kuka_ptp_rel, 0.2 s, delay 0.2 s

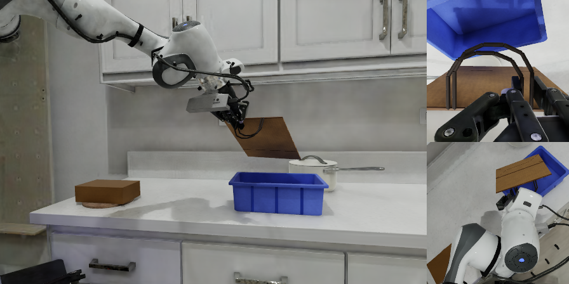R joints 9 -4 -19 -120 37 153 -56, 668 -82 281, 68 21 -70, -29 96 0, 14. Camera 104 -696 267, 60 80 -5, 80 -60 -2

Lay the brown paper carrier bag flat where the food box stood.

PTP_REL {A1 1.03, A2 -2.93, A3 0.04, A4 -3.25, A5 1.01, A6 -0.87, A7 -3.14}
GRIP(0.0)
